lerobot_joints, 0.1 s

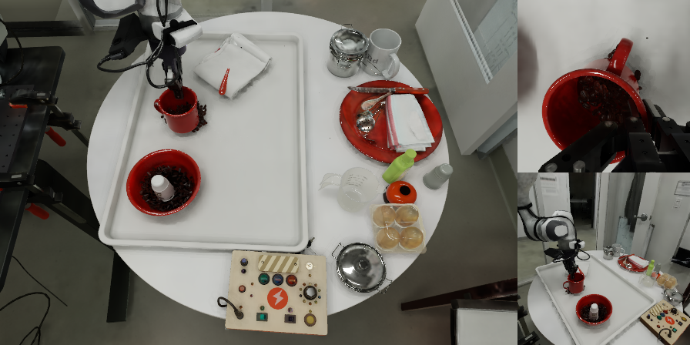R joints 39 39 -19 -129 7 160 18, 482 128 82, -2 -19 -98, 0 98 -19, 7. Camera 643 -440 741, 2 45 -89, 100 -7 -1
{"j1.pos": 39.5, "j2.pos": 39.1, "j3.pos": -18.9, "j4.pos": -128.8, "j5.pos": 6.7, "j6.pos": 160.2, "j7.pos": 17.8, "grip.pos": 8}

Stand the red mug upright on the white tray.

{"j1.pos": 39.7, "j2.pos": 38.1, "j3.pos": -18.4, "j4.pos": -131.8, "j5.pos": 7.2, "j6.pos": 163.7, "j7.pos": 18.0, "grip.pos": 0}
